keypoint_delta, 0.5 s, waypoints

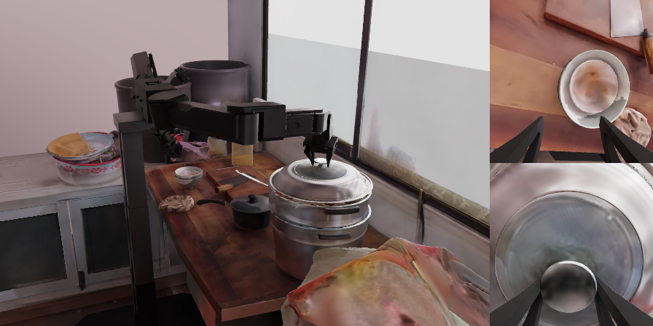R 258 534 1468, 11 96 24, 92 0 -40, 50. L -347 767 2203, 46 89 1, 57 -29 -77, 59. Camera 923, 0 34 94, 100 0 0

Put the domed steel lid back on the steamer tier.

R498517499538500482462500516 L500500500503499497497501503
